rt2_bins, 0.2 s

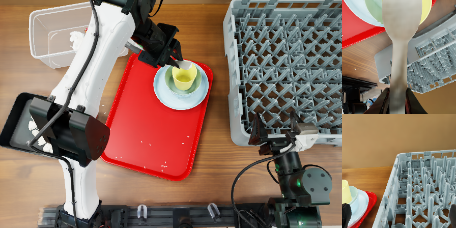R 244 -239 193, 100 8 -5, 8 -99 -11, 94. L 382 7 229, -9 -56 -83, 81 -52 26, 15. Camera 61 27 789, 31 0 -95, -1 -100 0

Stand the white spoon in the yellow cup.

0 128 128 128 128 128 128 0 133 119 130 111 148 140 230
